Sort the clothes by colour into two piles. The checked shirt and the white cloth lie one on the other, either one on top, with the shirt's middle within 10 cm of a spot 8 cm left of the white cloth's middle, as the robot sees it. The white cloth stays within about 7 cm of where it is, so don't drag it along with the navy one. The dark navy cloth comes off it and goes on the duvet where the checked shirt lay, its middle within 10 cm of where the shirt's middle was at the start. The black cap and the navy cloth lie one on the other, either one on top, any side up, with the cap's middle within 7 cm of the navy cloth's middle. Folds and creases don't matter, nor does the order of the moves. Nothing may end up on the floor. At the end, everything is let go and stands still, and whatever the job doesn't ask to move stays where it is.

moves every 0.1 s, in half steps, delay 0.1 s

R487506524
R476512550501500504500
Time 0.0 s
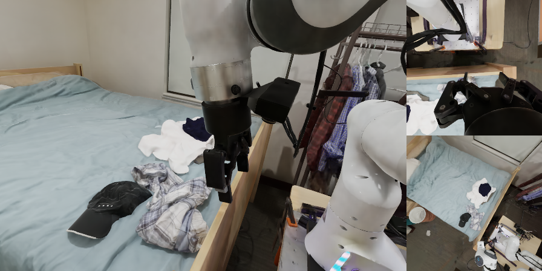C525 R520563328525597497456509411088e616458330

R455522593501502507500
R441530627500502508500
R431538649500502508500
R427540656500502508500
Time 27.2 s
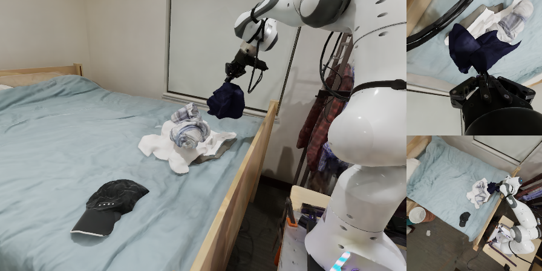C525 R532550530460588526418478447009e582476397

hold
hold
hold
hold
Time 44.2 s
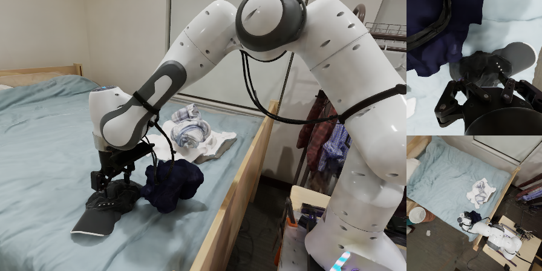C525 R436627392502600500451501413076e531494375

R483516500501502504460
R482514499501502504460
R482514499499502504460
R484514499499502504460
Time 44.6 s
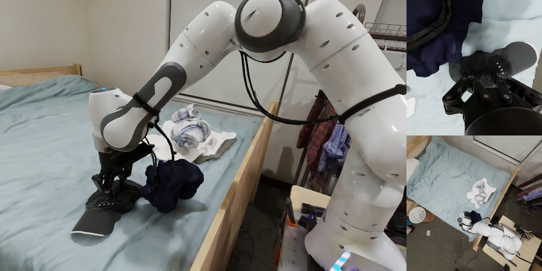C525 R436627392502600500451501413042e531495375

R489512500500502503463
R493508501499502501473
R494504500500502500482
R497498500500500500488
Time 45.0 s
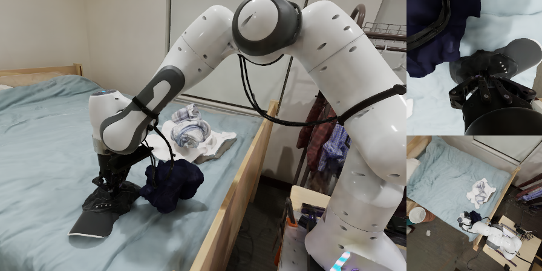C525 R434629392500600500450500413012e530497375

R499496499500500500488
R501496499500500500488
R503496500
R504498499
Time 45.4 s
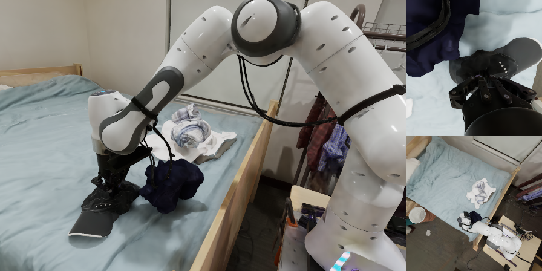C525 R433629392500600500450500413012e530497375

R504498499
R504498499
R504498499
R504498499
R504498499
R504498499
R504498499
R504498499
R504498499
R504498499
R504498499
R504498499
R504498499
R504498499
R504498499
hold
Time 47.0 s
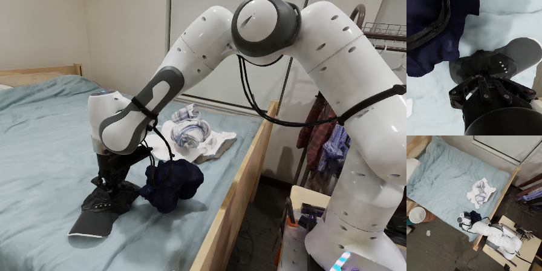C525 R434629392500600500450500413012e530497375

hold
hold
R493476496
R484452490
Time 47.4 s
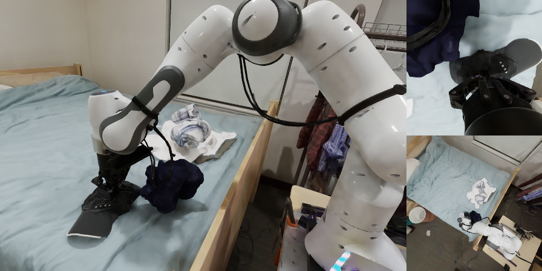C525 R434629391500600500450500413012e530496375

R479410484
R477376477
R483348480
R492334486
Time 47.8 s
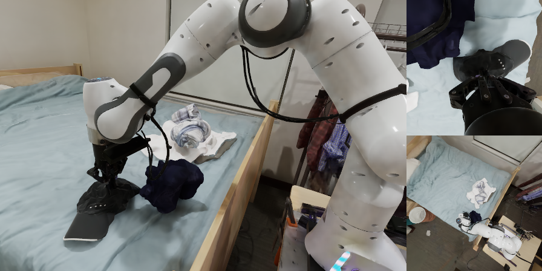C525 R432617390500600501450501413012e533491373

R504332496
R514338503
R520366506
R520390506494496500490
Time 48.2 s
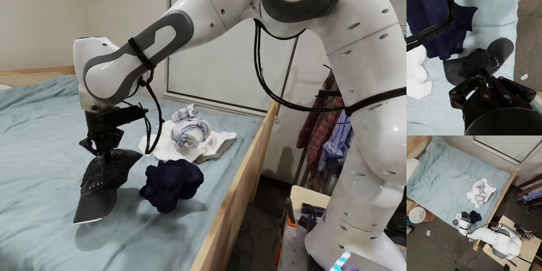C525 R432590390500600502448502415012e540480368

R514436503494494500490
R510472499494494500490
R504496496493494499490
R501504493493494499490
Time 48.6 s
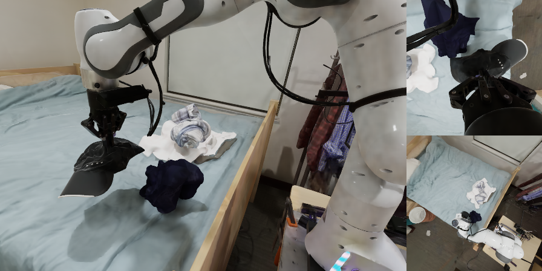C525 R434581391500600503448502415012e544475366

R497504494493496499490
R494500494493496501490
R492500497494496500490
R493500499
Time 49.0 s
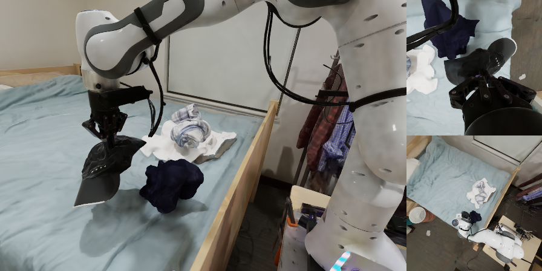C525 R434582391500600501449501414011e545475367

R492500500
R492502500
R490502501
R490502501
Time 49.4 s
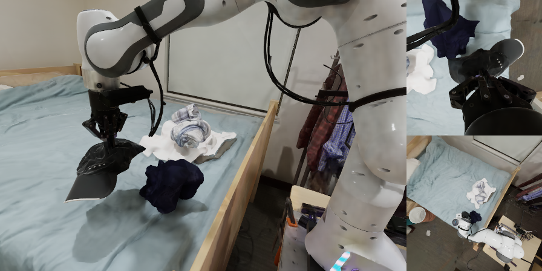C525 R434582390501600500450500413011e545475367

R493502501
R496500501
hold
hold
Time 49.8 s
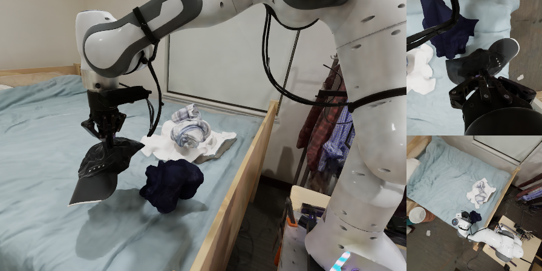C525 R433582391501600499450500413011e544476368

hold
hold
hold
hold
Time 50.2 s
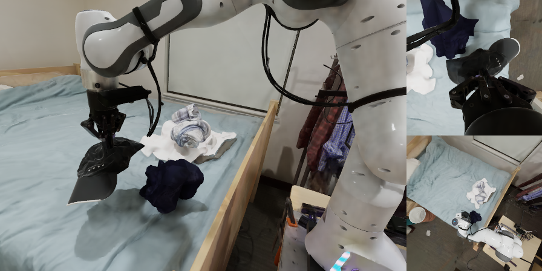C525 R433582391501600499450500413011e544476368

hold
hold
hold
hold
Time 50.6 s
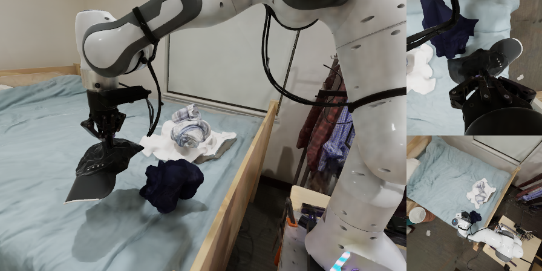C525 R433582390501600499450500413011e544476368

hold
hold
hold
hold
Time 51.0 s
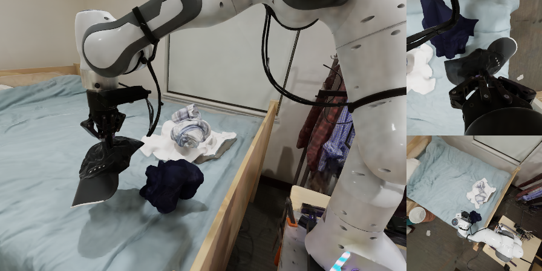C525 R433582390501600499450500413011e544476368

hold
hold
hold
hold
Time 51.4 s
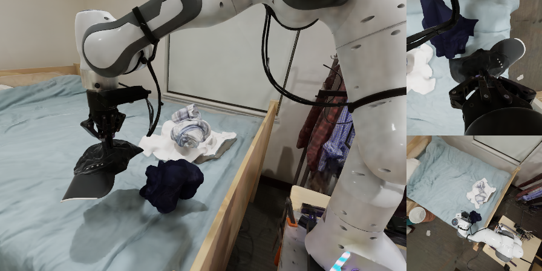C525 R433582390501600499450500413011e544476368

hold
hold
hold
hold
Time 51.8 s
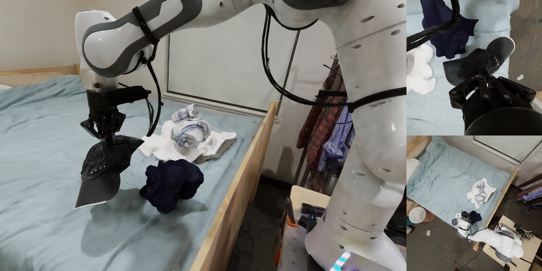C525 R433582390501600499450500413011e544476368

hold
hold
hold
hold
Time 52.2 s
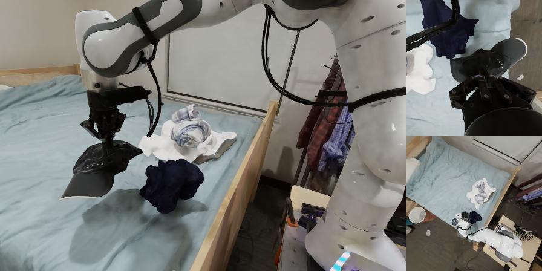C525 R433582391501600499450500413011e544476368

hold
hold
hold
hold
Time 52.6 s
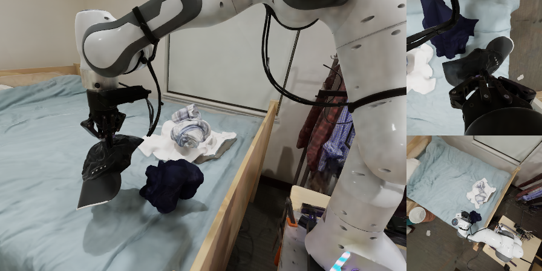C525 R433582391501600500450500413011e544476367

hold
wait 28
R523492508
R545486517
R588476531
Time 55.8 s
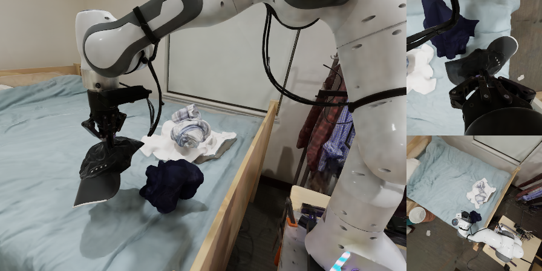C525 R435581391501600500450501414011e546474367

R619466542
R647466545
R661468545496498504490
R664484540497496506490
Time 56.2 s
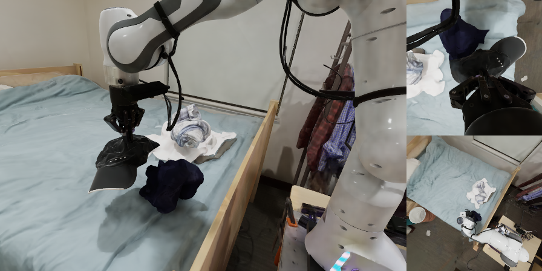C525 R452578400502600501449502414011e556467365

R661498537497496506490
R636518525499496504490
R607534517499496504490
R572548507497496506490
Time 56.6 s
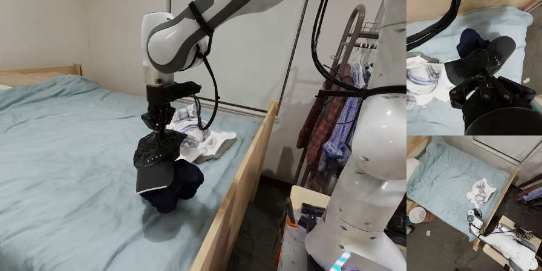C525 R474580407502600501448502414011e567460360

R549558501497496506490
R531566500496496504490
R520568503496496504490
R510572504496494504490
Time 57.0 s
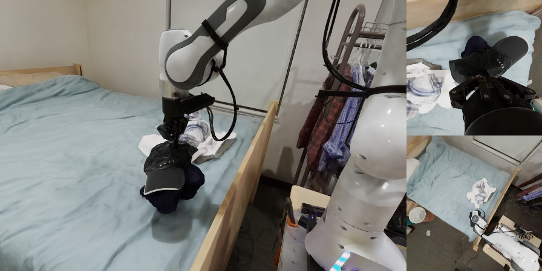C525 R482588407502600501448502415010e569459359

R506576508496494504490
R500558508497494503526
R494538508497494503526
R490522507499494501526
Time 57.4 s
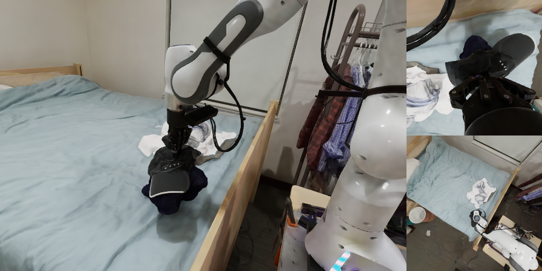C525 R485597407501600500448501415019e568461362

R487512504499494501517
R486508506500494503508
R486508506
R487508504
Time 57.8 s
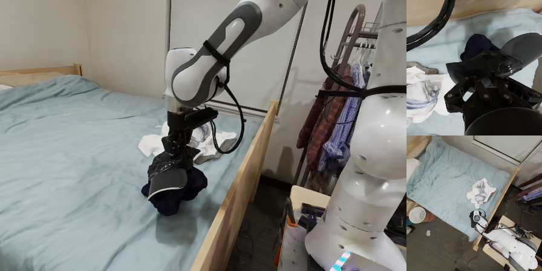C525 R484598407500600501449501414037e567461363

R492506503
R492504503
R493502501
R493502501
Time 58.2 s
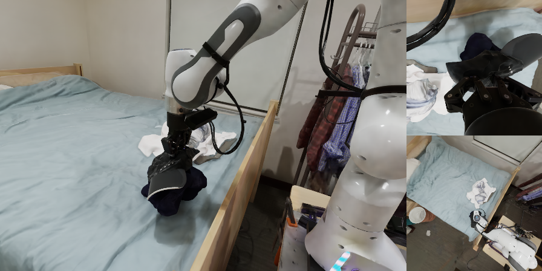C525 R484598408500600500450500413037e566461363

R496500499
R499500499
hold
hold
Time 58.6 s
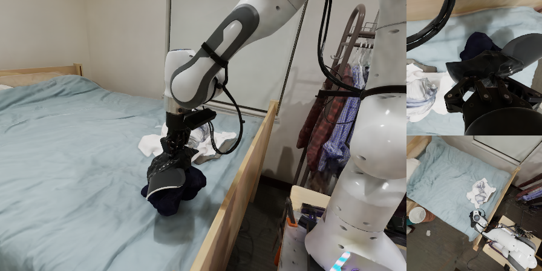C525 R483599408500600500450500413037e566462364

hold
R501476499499500499507
R503452497499500499507
R504412484499502499519
R508376469499502499514
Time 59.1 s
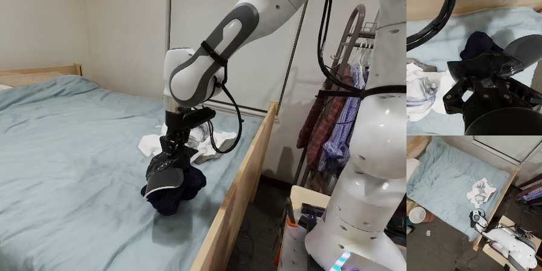C525 R482596408500600500451500413046e568461362

R511354438500502500525
R517346412500500500516
R524360391500500503524
R528376378500502503517
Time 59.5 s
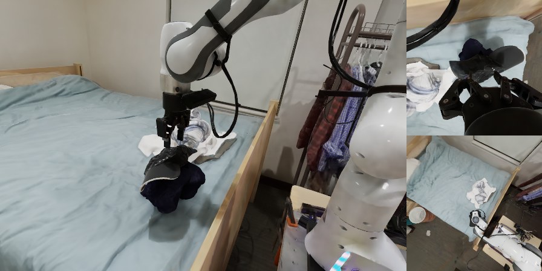C525 R481577400501600500451500413073e575457353

R534404387500504503515
R537424401500506500506
R533452434500506500505
R527472462499506501500
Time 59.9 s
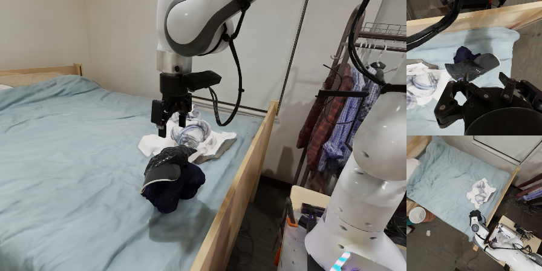C525 R483565386501600501453501412088e583454342

R521486479499506501500
R518494484497506503500
R516494487497506503500
R514492486497506503500
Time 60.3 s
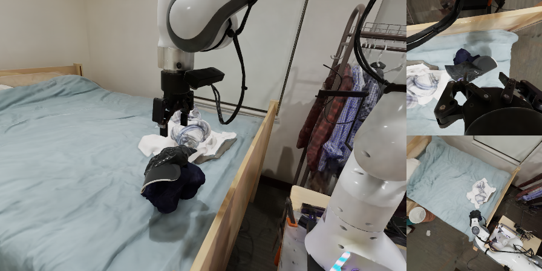C525 R484565385501600500452501412088e586454340

R513490490499506501500
R510490493
R507492496
R503496497
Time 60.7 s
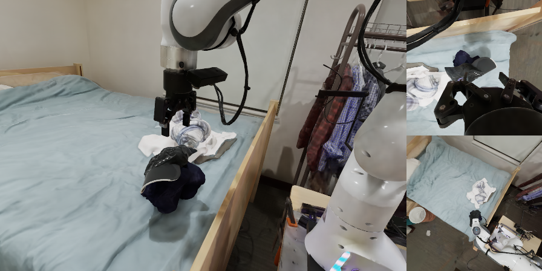C525 R485563384500600500450500413088e587454338

hold
hold
R497504500
R497504500
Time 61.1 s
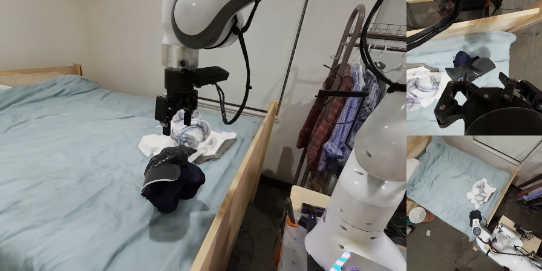C525 R486563383501600500450500414088e588454338

R497504500
R496504501
R496502501
R496502501
R496502501
R496502501
R496500501
R496498501
R496498501
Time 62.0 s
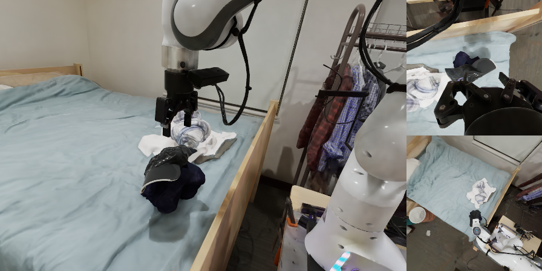C525 R486564383501600499450500414088e588454338

R494496503
R496496501
R496498501
hold
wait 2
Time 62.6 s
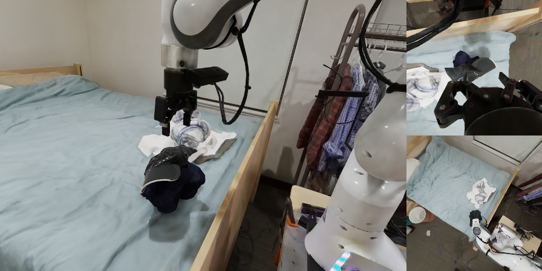C525 R485563383500600500450500414088e588454338

hold
hold
hold
hold
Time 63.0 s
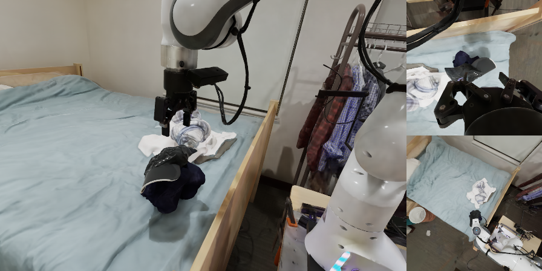C525 R485563383501600499450500414088e587454338

hold
hold
hold
hold
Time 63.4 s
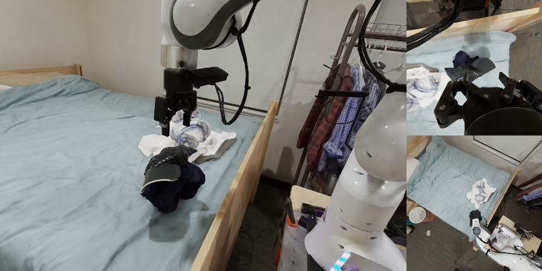C525 R485563383501600499450500414088e587454338

done
